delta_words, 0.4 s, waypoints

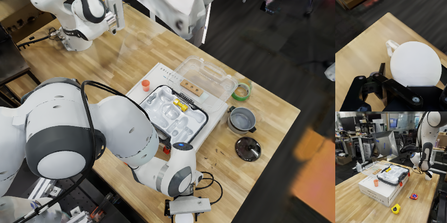R 71 955 0, 5 76 -65, -100 0 -8, 89. Camera 1001, 1 89 45, 100 -1 0

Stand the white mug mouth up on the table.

R left 2 away 3 tipaway 0
